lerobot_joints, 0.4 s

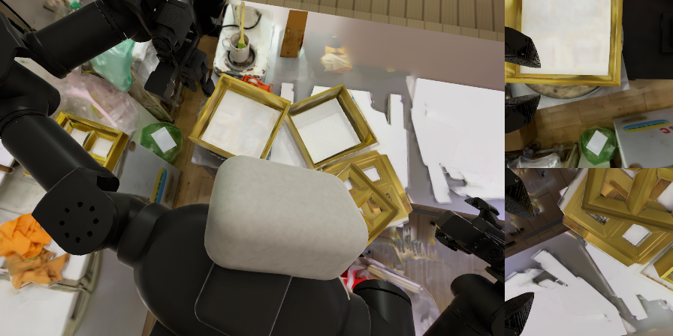R joints 29 -34 -46 -130 37 4 82, 341 -507 208, 52 -6 -85, 84 -15 52, 92. L joints -99 73 -94 -103 -1 -58 -89, 371 313 266, 0 0 -100, 1 100 0, 35. Camera 91 21 911, 19 8 -98, 40 -92 0
{"right_j1.pos": 28.9, "right_j2.pos": -34.0, "right_j3.pos": -45.7, "right_j4.pos": -130.1, "right_j5.pos": 36.7, "right_j6.pos": 3.8, "right_j7.pos": 82.4, "right_grip.pos": 100, "left_j1.pos": -98.9, "left_j2.pos": 72.8, "left_j3.pos": -93.7, "left_j4.pos": -103.2, "left_j5.pos": -0.6, "left_j6.pos": -58.0, "left_j7.pos": -89.1, "left_grip.pos": 38}

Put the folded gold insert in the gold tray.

{"right_j1.pos": 43.0, "right_j2.pos": -48.4, "right_j3.pos": -44.5, "right_j4.pos": -130.2, "right_j5.pos": 39.3, "right_j6.pos": -20.0, "right_j7.pos": 77.5, "right_grip.pos": 100, "left_j1.pos": -98.9, "left_j2.pos": 72.8, "left_j3.pos": -93.7, "left_j4.pos": -103.2, "left_j5.pos": -0.6, "left_j6.pos": -58.0, "left_j7.pos": -89.1, "left_grip.pos": 39}
